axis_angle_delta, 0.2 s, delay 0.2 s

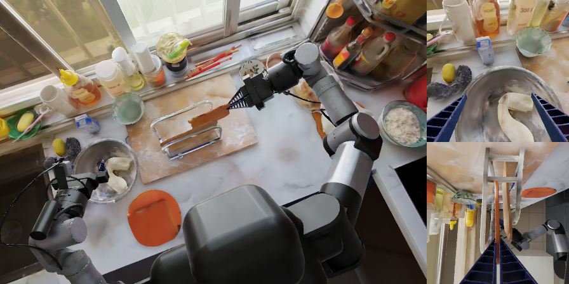R 420 -189 211, 3 88 -47, -100 0 -6, 6. L 435 323 164, 77 -22 -60, -25 -97 2, 103. Camera 132 -9 1065, 22 -10 -97, -39 -92 0

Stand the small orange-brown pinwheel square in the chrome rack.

right position: -0.1 2.5 -0.7; rotation: 1.00 0.08 0.01 3.2; gripper: 0.0
